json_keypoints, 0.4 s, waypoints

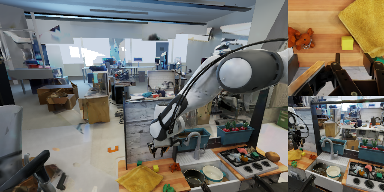R 623 285 130, 7 4 -100, -6 100 3, 45. Camera -41 463 711, 95 -13 -28, -14 -99 0
{"arm": {"points": [615.1, 280.4, 249.5, 625.5, 252.5, 128.9, 621.4, 316.9, 130.9]}}

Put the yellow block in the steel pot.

{"arm": {"points": [635.9, 288.6, 142.9, 641.9, 256.8, 23.0, 638.8, 320.4, 22.9]}}
